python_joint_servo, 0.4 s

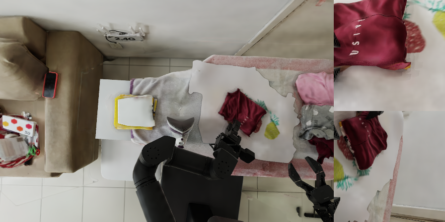R joints 67 -26 -38 -149 -36 17 25, 314 -275 155, 78 46 -42, 50 -86 0, 74. L joints -71 34 -103 -128 -10 70 -30, 432 -9 34, 56 -27 -78, -70 36 -62, 27. Camera 401 325 1089, 4 0 -100, 16 -99 0
right.servo_j([1.163, -0.457, -0.668, -2.607, -0.621, 0.297, 0.442])
right.gripper.move(0.074)
left.servo_j([-1.242, 0.602, -1.801, -2.234, -0.174, 1.225, -0.531])
left.gripper.move(0.027)

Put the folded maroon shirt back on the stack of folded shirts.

left.servo_j([-1.237, 0.611, -1.807, -2.245, -0.176, 1.223, -0.529])
left.gripper.move(0.000)
